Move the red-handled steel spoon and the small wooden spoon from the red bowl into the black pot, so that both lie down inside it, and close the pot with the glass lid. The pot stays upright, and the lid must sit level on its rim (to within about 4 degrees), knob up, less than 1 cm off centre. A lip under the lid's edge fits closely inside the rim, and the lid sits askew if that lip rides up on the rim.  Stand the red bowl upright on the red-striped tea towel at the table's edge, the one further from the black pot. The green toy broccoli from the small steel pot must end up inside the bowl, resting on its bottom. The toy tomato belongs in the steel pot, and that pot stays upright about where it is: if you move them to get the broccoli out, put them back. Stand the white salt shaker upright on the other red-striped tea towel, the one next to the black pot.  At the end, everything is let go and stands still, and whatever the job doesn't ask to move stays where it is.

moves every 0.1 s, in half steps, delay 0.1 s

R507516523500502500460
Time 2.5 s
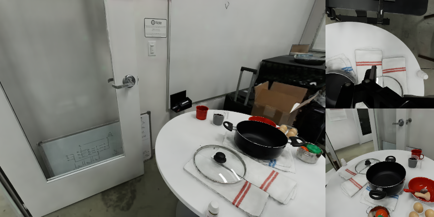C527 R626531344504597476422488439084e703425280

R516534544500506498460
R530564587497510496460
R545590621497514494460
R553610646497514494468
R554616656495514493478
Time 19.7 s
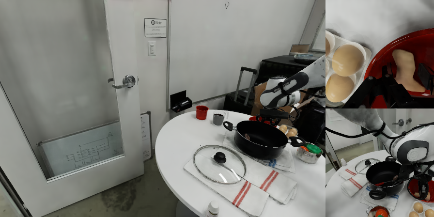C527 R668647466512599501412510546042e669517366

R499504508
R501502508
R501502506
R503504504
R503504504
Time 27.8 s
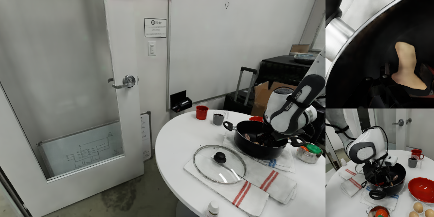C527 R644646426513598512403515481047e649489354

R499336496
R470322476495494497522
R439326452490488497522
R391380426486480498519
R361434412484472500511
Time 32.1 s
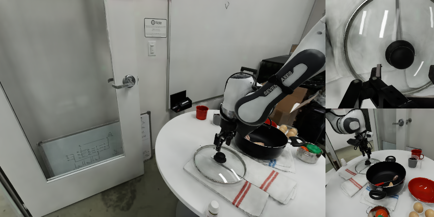C527 R572627396500600499420500441070e634482338

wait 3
R494520501
R490540501
R490556501
R488570504
R487572508
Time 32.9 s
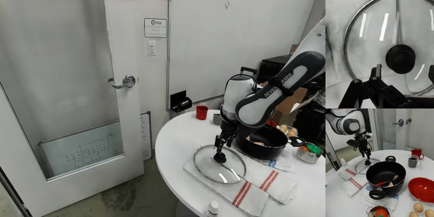C527 R573629395501600498420500441070e634484338

R483568510
R480552513
R478536515505500505500
R476524515505500505500
R478518515505500505500
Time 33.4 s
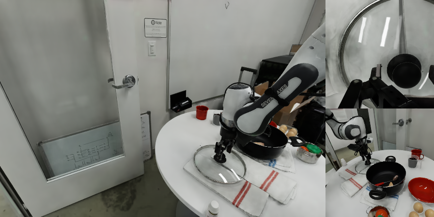C527 R574637394503600498420501441070e632489339

R478518515505500505500
R482518515505500505500
R486518512
R489516508
R493510505
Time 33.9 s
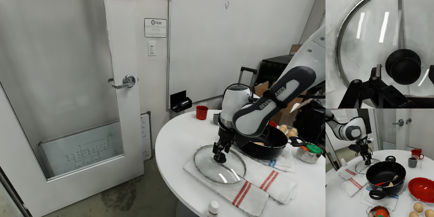C527 R572638395501600500420500441070e632491339

R496502503
hold
R500494500
R502494498
R504496497
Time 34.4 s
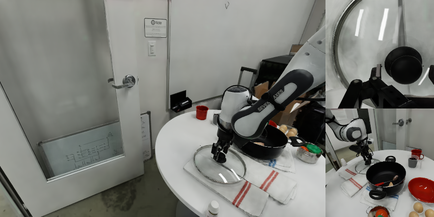C527 R571639396500600500420500440070e632493339

R503496495
R503496495
R503496495
R503496495
R504496497
R504496497
R504496497
R504496497
R504496497
R504496497
R504498497
R504498497
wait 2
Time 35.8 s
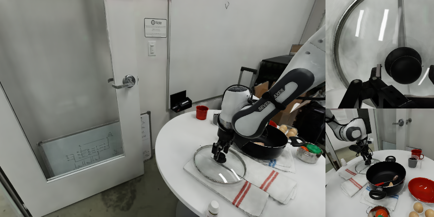C527 R571639396500600500420500441070e632492339

hold
hold
hold
R498502500500500500460
R498502500500500500460
R498502500500500500460
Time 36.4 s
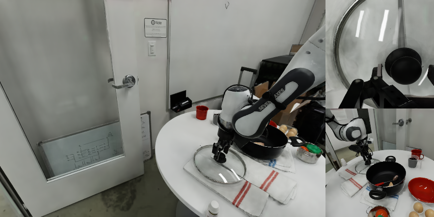C527 R571639396500600500420500441062e632492339

R498502500500500500460
R500502500500500500460
R500502502500500500460
R500502502500500500460
R500502502500500500460
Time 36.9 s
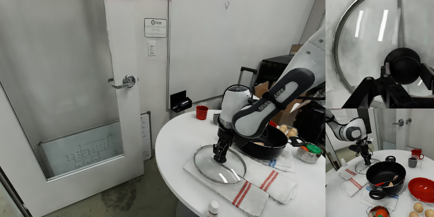C527 R571639395500600500420500441046e632492339

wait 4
R500470502
R500438502
R500382502
R500326500
R517290504
R537276507
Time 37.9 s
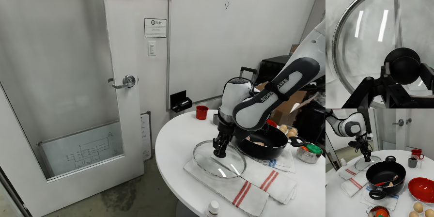C527 R570628397499600500419499441046e634485338

R588322524
R633376540
R665432556
R677466564499496496490
R671480571
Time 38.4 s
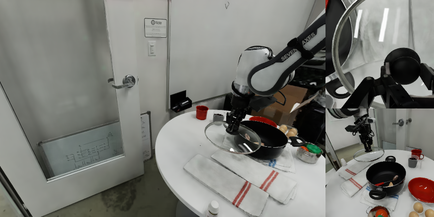C527 R586604405500600499418500443046e644464337

R658478573502494502490
R648474574505492503490
R644470577505492505490
R629474571507492505490
R616482567507492505490
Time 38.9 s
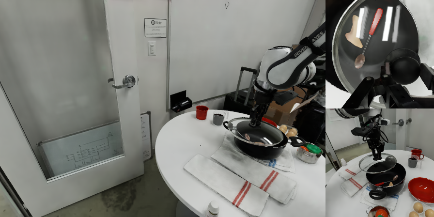C527 R618605418502600497418500443046e656460345

R578496550507492505490
R545508534506494503490
R513504520506494503490
R492500515506494503490
R484494514507492505490
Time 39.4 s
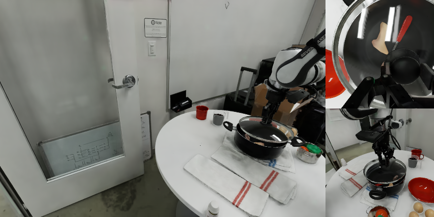C527 R634607424502600497418500443046e663460349

R484488516507494505490
R486486518507494505490
R488486518506494503490
R490488514505496503490
R491490509
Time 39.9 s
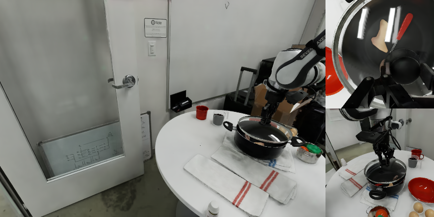C527 R633607425501600499419500441046e663461349

R493490505
R494492503
R496494501
R498496498
hold
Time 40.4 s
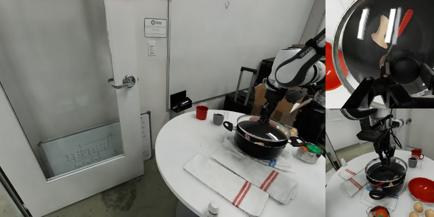C527 R632606427500600500419500441046e663460349

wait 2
R504500497
R504512497
R504522497
R506530497
R506538497
R504538499
R503536504
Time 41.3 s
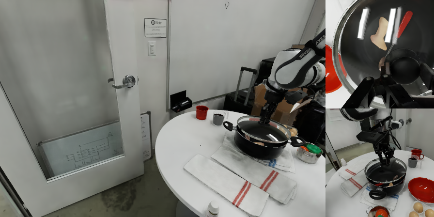C527 R632608425500600499419500441046e663461349

R499532508
R497530510
R495528511
R495528511
R497530508
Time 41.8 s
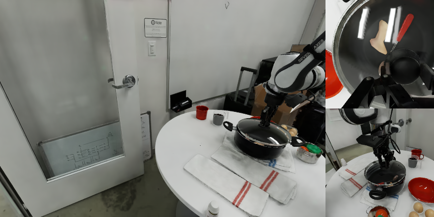C527 R633611425501600498419500441046e662463350

R497530506
R497526508
R495522509
R495518509
R495518509
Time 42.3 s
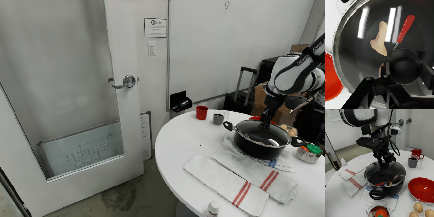C527 R633613424501600498419500441046e662464351

R495518509
R495516509
R497514506
R499512504
R499512504
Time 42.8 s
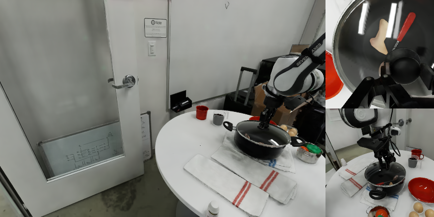C527 R632614425501600499419500441046e662465351

R500506500
R501500496
R501492496
R501484496
R500472500
R499460504
R497450508
R496438513
R497444508
R502452498
R509464489
R510472484494500497490
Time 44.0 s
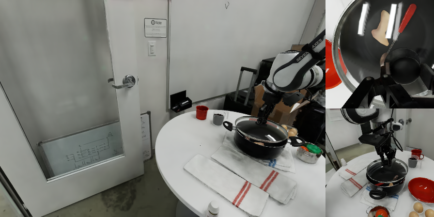C527 R631609429499600502419501441046e662463351

R512474482494500497490
R512474482494500497490
R510474486
R510478488
R509486491
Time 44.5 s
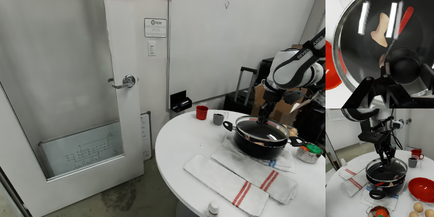C527 R631607428499600500419500441046e663462350

R509496493
R507502495
R504506499
R502504502
R501502506
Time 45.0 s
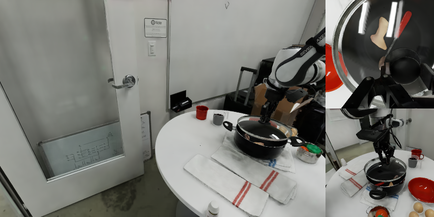C527 R632606426500600499419499441046e663460349

R499502506
R497502506
R497502505
R497502505
R495514509
R492526513
R490534516
R488540518
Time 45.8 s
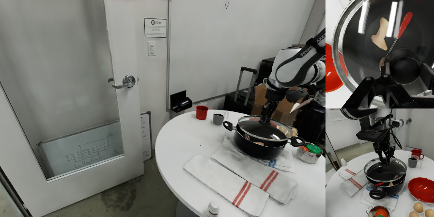C527 R632606426500600499420500441046e663460349

R488540518
R488538518
R490534516
R490530514
R490528512
